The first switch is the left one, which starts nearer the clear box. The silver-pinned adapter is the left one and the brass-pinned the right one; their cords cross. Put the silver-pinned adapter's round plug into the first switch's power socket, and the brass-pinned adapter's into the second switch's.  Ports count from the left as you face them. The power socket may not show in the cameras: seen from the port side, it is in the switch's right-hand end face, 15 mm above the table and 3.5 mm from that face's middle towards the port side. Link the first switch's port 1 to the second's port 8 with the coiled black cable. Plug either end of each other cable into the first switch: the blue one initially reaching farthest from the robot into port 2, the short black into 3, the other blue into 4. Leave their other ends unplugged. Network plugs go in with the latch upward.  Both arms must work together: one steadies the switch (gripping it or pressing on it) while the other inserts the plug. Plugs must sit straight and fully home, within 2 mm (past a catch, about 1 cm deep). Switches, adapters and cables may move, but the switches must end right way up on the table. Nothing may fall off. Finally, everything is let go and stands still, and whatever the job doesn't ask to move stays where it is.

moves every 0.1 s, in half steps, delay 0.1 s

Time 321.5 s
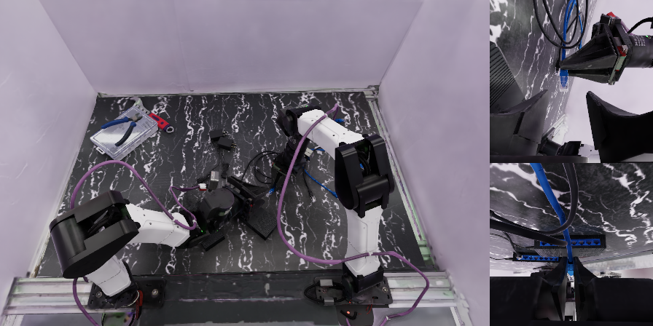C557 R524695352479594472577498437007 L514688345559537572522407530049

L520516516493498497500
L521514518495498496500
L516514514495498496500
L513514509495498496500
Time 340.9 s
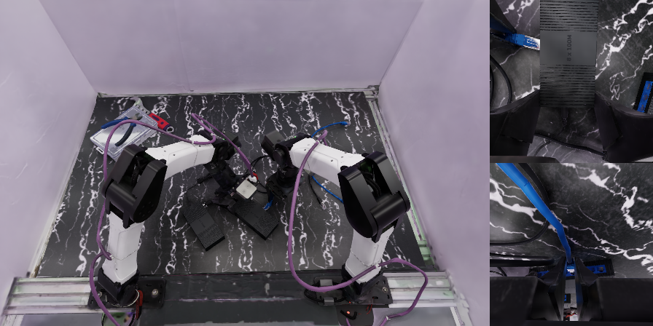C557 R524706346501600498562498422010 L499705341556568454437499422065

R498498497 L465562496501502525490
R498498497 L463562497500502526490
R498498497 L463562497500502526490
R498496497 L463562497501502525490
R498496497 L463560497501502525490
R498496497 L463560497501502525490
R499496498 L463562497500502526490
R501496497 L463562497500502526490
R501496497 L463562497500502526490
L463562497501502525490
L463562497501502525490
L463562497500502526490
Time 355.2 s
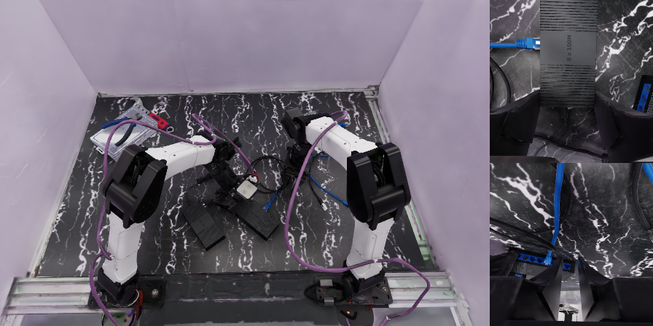C557 R536698355493600494596505471020 L499705341557568453437499422065

R573496454491432494500 L496504500
R572502457492432495500 L496504500
R570504461493434497500 L496504500
R561502466493438497500 L496504500
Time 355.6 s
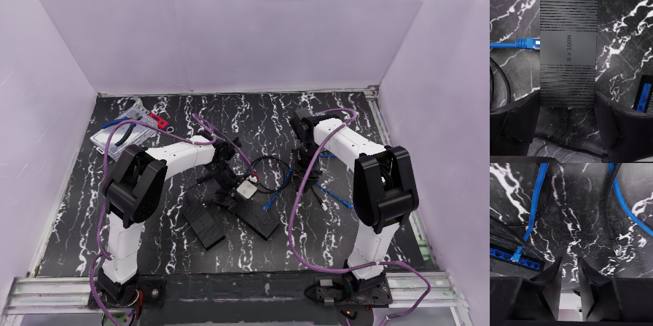C557 R545698354497600497600502498020 L499705341557568453437499422065

R549502469493446497500 L496504500
R539500468492452498500 L496504500
R534502467490458499500 L496504500
R531500466488464500500 L496504500
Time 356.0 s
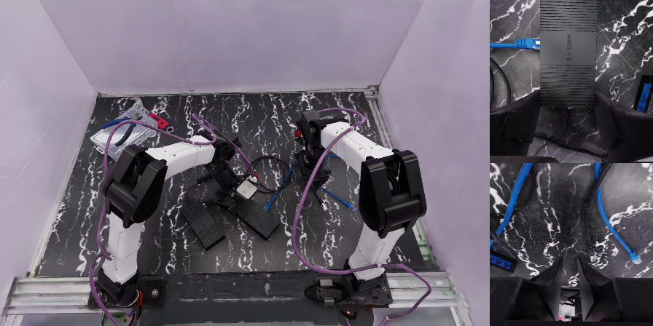C557 R552699354500600501598500519020 L499705341557568453437499422065

R528502466488468500500 L496502500
R524500466488472500500 L496504500
R523502465488472500500 L496504500
R521500466487472501500 L496504500
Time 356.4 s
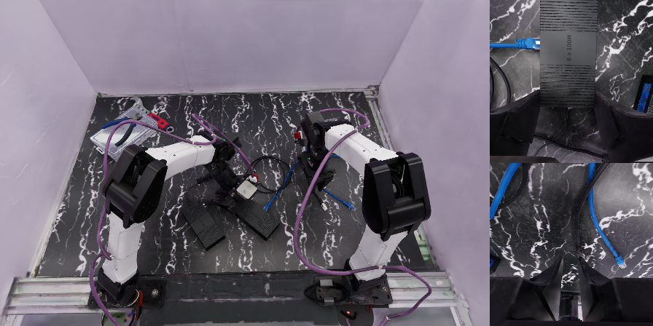C557 R555699354501600503595498530020 L499705341557568453437499422065

R518500465487478501500 L496504500
R511500465485482502500 L496504500
R507500462485486502500 L496502500
R504500462482490502500 L496504500
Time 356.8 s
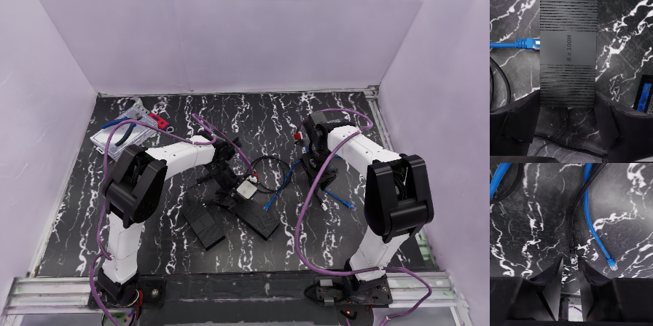C557 R557699355501600505593497536020 L499705341557568453437499422065

R504500462482490502500 L496504500
R503500460482492502500 L496502500
R503500463482492502500 L496502500
R501500464485496502500 L496504500
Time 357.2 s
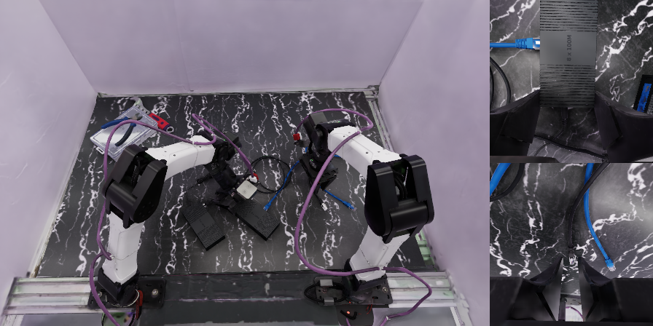C557 R558699354501600504592497539020 L499705341557568453437499422065

R501498471488498503500 L496504500
R499498479490500504500 L496504500
R496498490 L496502500
R496498498 L496504500
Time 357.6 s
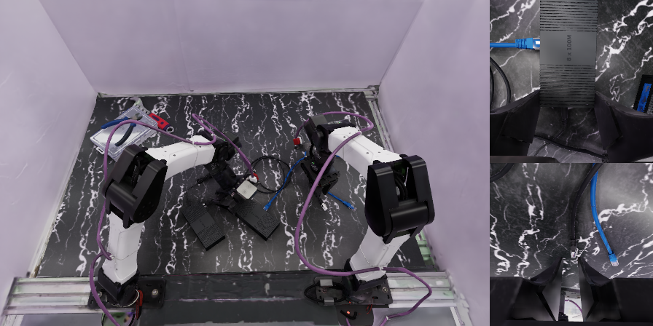C557 R558699350501600498592500540020 L499705341557568453437499422065

R497500502 L496504500
R499500506 L496504500
R499500506 L496504500
R499500506 L496504500
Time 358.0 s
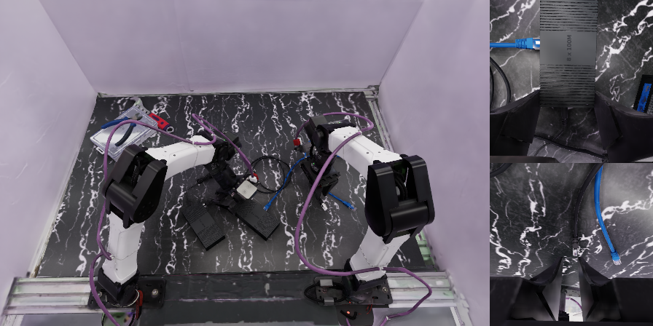C557 R558699350500600497592501540020 L499705341557568453437499422065

R499500506 L496502500
R499500506 L496504500
R499500506 L496502500
R499500506 L496502500
R499500506 L496504500
R499500506 L496504500
R499500506 L496504500
R499500506 L496504500
R500500504 L496504500
L496504500
R500506507 L497500499499500503522
R502514511502498499500 L498496501501500502522
R503532512 L493484504500500500520
R504550514499496498500 L496464505496500493500
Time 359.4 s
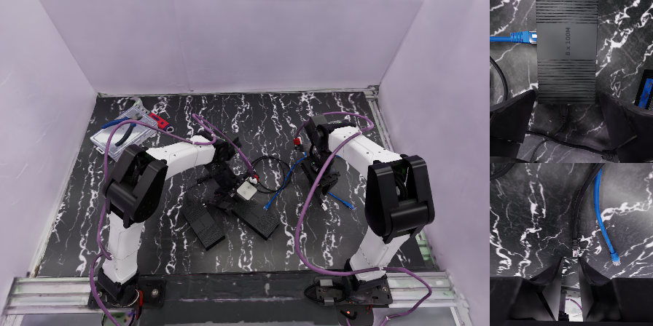C557 R558699350499600498592501540020 L498706342554571455437498422085

R505560508 L485438514494500490500
R507562500496496498500 L482420523495500489500
R507550493496496498500 L489416524497500488500
R507536493 L491422515497502488500
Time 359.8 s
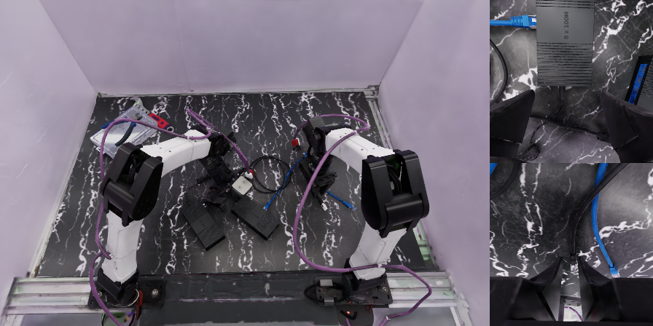C557 R558705353499600499591501541020 L493703345553572456438497421086

R507528493 L493430504495504489500
R508526490494496499500 L495432503494504487500
R509526485492498498500 L499434506494502487500
R508524483492498498500 L500442504494500487500
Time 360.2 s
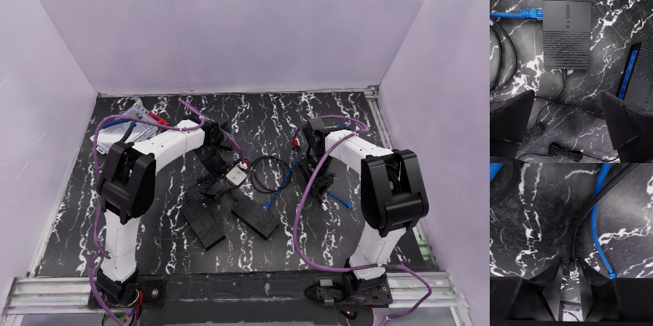C557 R557706354499600501591501541020 L490696348553572455438497422086

R508524483492498498500 L504452500494500487500
R507522481492498498500 L508456497495502489500
R507522481491498496500 L509456499495502489500
R507518484493498497500 L509454504497500488500
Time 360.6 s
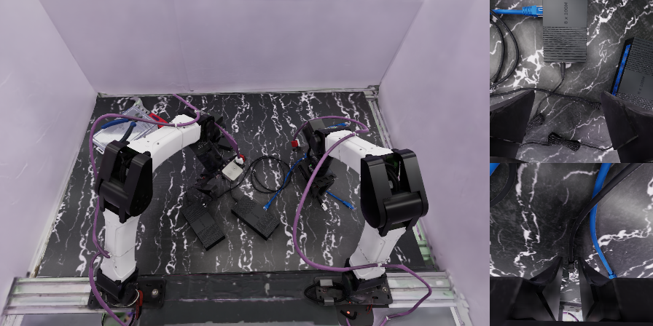C557 R558708354499600500591501541020 L488693349552572455437497422086

R505512490 L508454505496500486500
R502504496 L510460501494500487500
L513464499497500488500
L517468497497500488500
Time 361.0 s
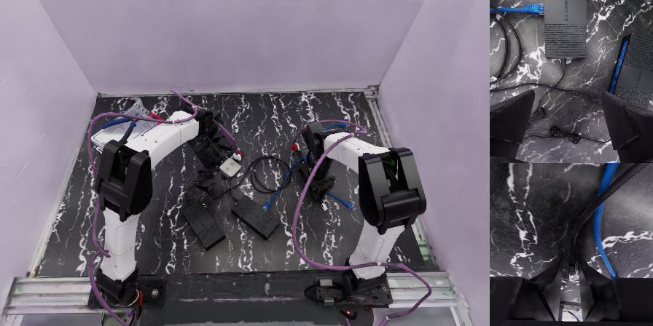C557 R558709352500600498591501542020 L486691351552572455437497422086

L517470494497500488500
L519470493496500486500
L519470493496500486500
L518470496497498488500
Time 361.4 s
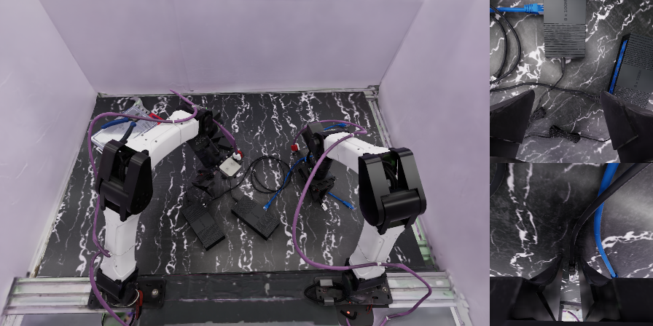C557 R558709352500600498591501542020 L486691350552572454437496423086

L520472497497498488500
L517478497497498488500
L513484494497498492500
L507492496
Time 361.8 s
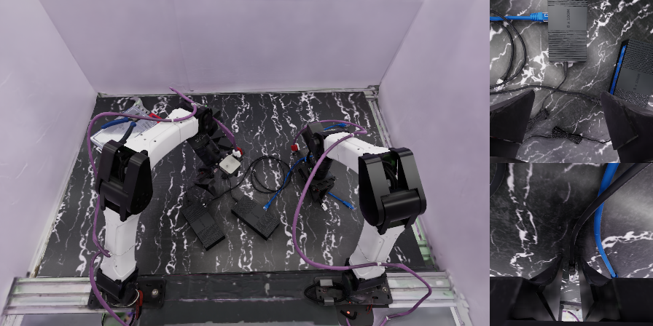C557 R558709352500600498591501542020 L488688350555569454437498422086

L503494498
hold
hold
hold
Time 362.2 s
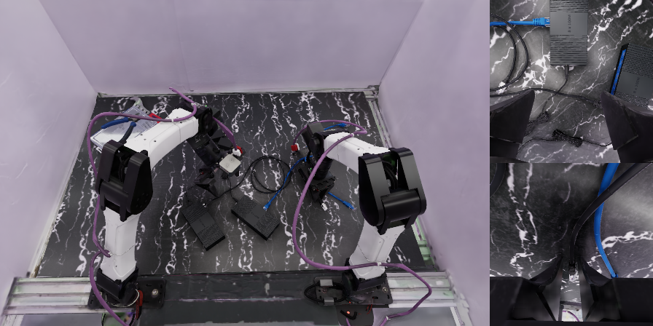C557 R558709352500600498591501542020 L488688350556568453437498422086

R500498500500500500480 L500498500503500501462
R500498500500500500480 L500498500503500501462
R500498500500500500488 L500498500502500499473
R499496498500500500494
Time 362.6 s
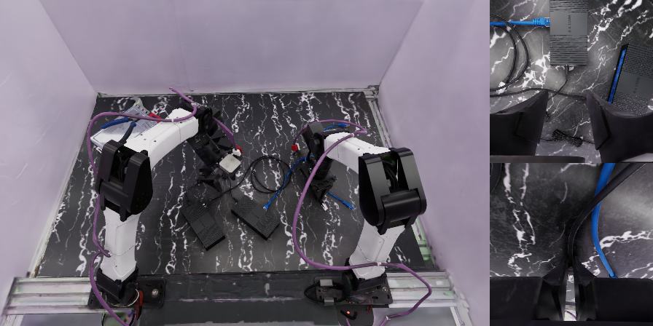C557 R559710352501600498591500542007 L488688350556568453437498422049

R499492498500500500494
R499488498500500500494 L502498499504500500500
R497470499 L510500494513496499500
R496452500498502501494 L518504491522492498500
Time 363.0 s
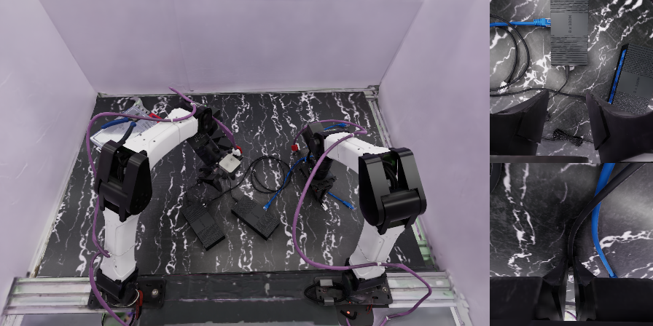C557 R559710352501600498591500542007 L489687350557568454438500422049

R486440500496512500494 L529506489534486498500
R475430501495522503494 L542504495547484496500
R460440497492538503494 L545508505554480497500
R452454488485548502494 L548512517559474496500
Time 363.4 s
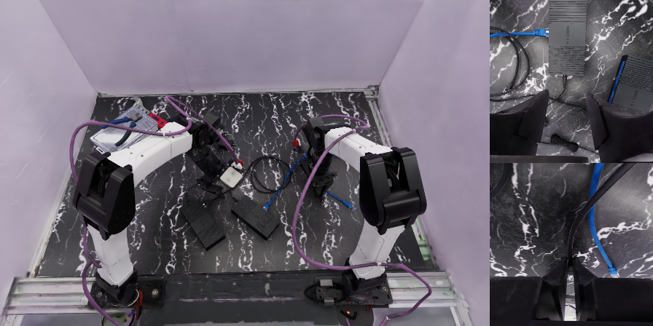C557 R558704353500600497593501538007 L491686343560572465440511421049

R443466481480556503494 L550512528561470495500
R437476478476560503494 L552512534562468494500
R436482477474562504494 L553508535564468493500
R436480477474562504494 L554502537566466492500
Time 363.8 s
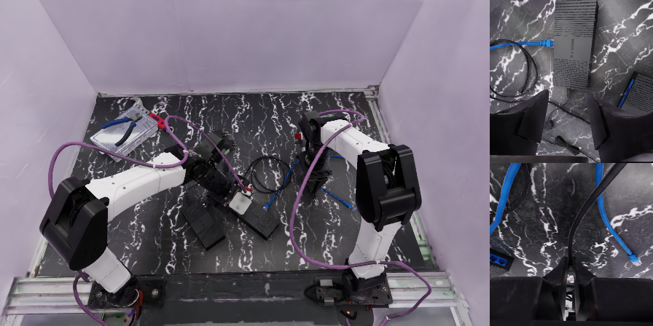C557 R552701353498600491599503515007 L497688338563576487446532422049

R435478479476564503494 L552496538566464489500
R433476480476564503494 L552492541566462489500
R432476481475564501494 L552486541567462486500
R432476481475564501494 L552482541568460484500
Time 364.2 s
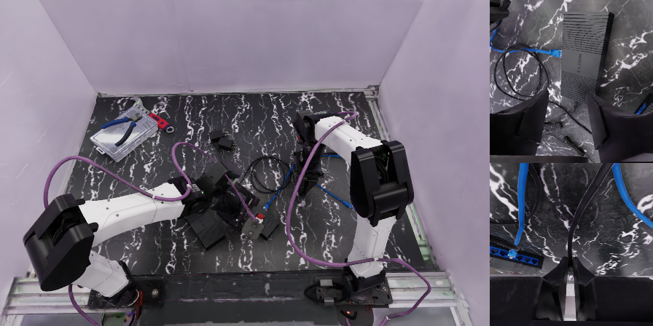C557 R544700351493598484599505487007 L504691334565575511452552430049

R432476481473564503494 L549478537569460483500
R432476481473564503494 L547472537568460481500
R434476482474560504494 L545468538567460479500
R440478483476554503494 L541474538561460481500
